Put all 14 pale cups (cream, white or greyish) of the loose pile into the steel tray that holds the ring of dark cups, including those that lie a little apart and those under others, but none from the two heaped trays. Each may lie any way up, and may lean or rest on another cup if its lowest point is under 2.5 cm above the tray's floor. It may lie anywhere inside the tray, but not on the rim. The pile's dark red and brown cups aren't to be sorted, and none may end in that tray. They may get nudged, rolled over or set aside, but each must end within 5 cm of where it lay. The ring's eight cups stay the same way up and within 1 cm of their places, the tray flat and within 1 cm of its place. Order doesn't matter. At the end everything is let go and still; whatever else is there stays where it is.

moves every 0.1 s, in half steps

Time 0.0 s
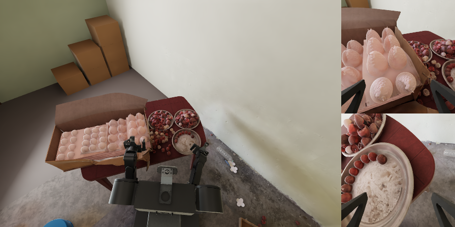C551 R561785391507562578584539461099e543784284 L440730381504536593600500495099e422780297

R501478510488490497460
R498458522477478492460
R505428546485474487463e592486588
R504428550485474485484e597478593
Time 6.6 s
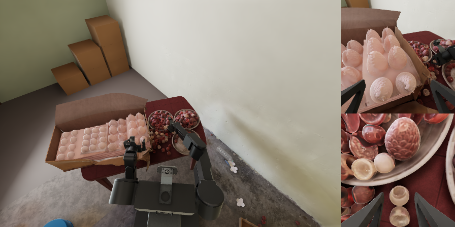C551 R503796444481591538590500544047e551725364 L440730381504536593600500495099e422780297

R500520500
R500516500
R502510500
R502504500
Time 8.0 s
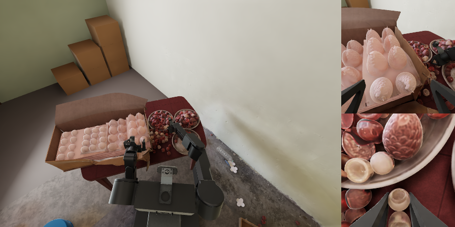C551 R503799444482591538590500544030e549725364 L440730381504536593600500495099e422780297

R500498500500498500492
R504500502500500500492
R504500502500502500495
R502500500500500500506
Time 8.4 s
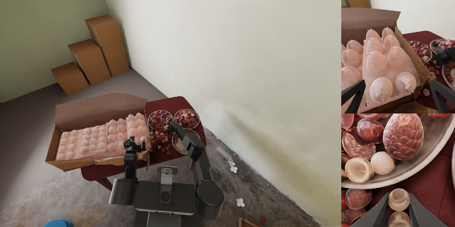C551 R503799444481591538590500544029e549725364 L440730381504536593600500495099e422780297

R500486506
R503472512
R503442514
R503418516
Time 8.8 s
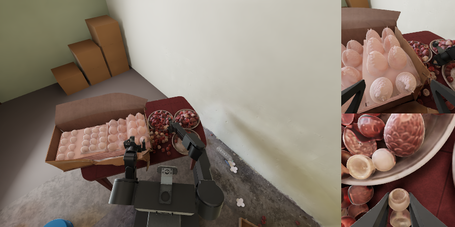C551 R503796443483592535590500544029e551725364 L440730381504536593600500495099e422780297

R516410501506498504500
R539420483506498504500
R544442471504496506500
R539464461502496506500
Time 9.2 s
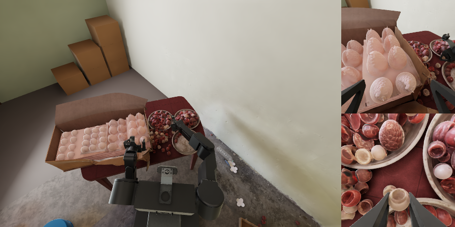C551 R511784440483591537590499544029e567723362 L440730381504536593600500495099e422780297

R532482448500496504500
R536496439
R544498441e575528457
R548494442500496504500e575524455
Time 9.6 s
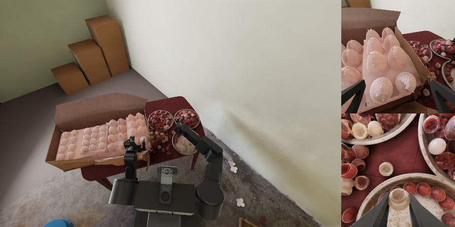C551 R519784429482591536589500545029e580726356 L440730381504536593600500495099e422780297

R544492445500496506500
R550492446
R548490446
R544494445
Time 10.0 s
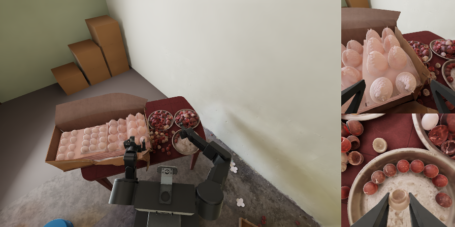C551 R529784419480591536589501546029e593728347 L440730381504536593600500495099e422780297

R546496443498498502500
R548494442
R550492446
R550494444498498502500
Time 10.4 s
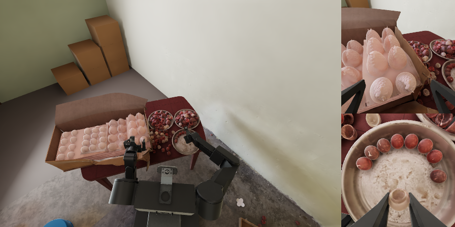C551 R538784408480592535588501547029e604728338 L440730381504536593600500495099e422780297

R550496442e554502440
R548494444e550502440
R543510451500500502500
R535520461
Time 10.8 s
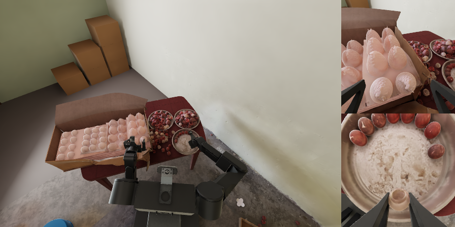C551 R547786398479592534588503547029e612729329 L440730381504536593600500495099e422780297

R532522468
R526516474
R517516487
R508516497
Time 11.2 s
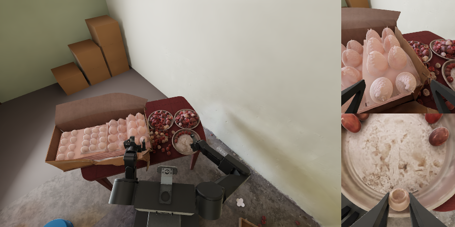C551 R550790394478592534588504548029e614729324 L440730381504536593600500495099e422780297

R506520500
R506518502
R508520501
R508522501
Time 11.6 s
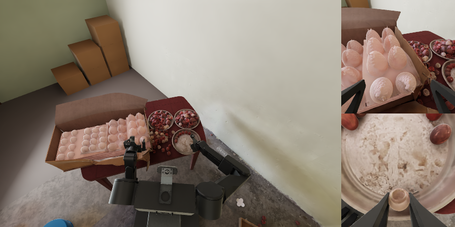C551 R550792394478591534588503548029e614730324 L440730381504536593600500495099e422780297

R504522500
R502522502
R498514502
R496508502
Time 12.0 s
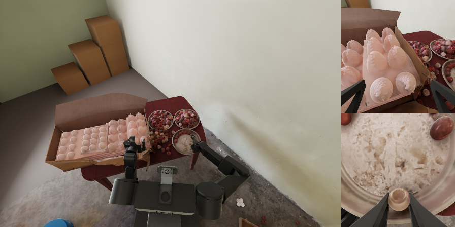C551 R551795394479592534588503547029e614731324 L440730381504536593600500495099e422780297

R494504502
R494504502
R494504502
R496504500
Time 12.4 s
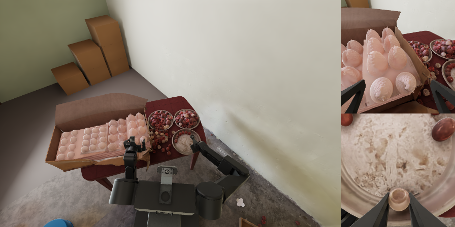C551 R551795394478591534588503547029e614731324 L440730381504536593600500495099e422780297

hold
hold
hold
hold
hold
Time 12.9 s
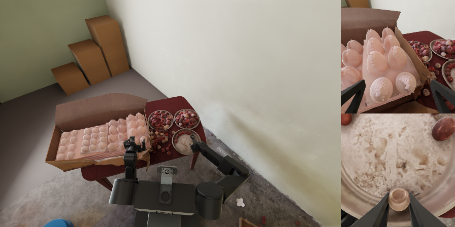C551 R551795394478592534588503547029e614731324 L440730381504536593600500495099e422780297

R500500500500498500514
R500500500500498500513
R502500502500500500509
hold
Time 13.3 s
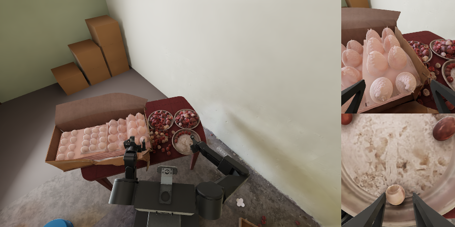C551 R551796394478592534588503548041e614731324 L440730381504536593600500495099e422780297

hold
hold
R504462504
R507428508
R480428531504496498500
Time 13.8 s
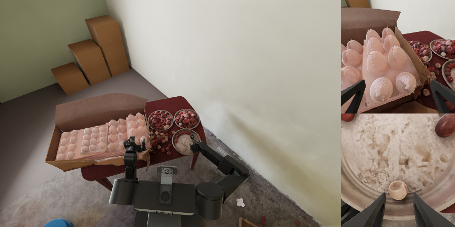C551 R551792393479593530588504548041e613730325 L440730381504536593600500495099e422780297

R462436557509492491500
R446460558507490489500
R432480555503490490500
R446486556501492486500
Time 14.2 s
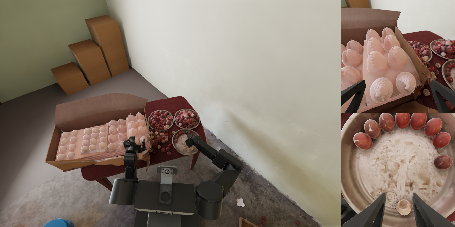C551 R540787402484594531584496554041e605729336 L440730381504536593600500495099e422780297

R454482559503494488500
R452480562505494488500e442494556
R450482560503492486500
R448484558501492488500
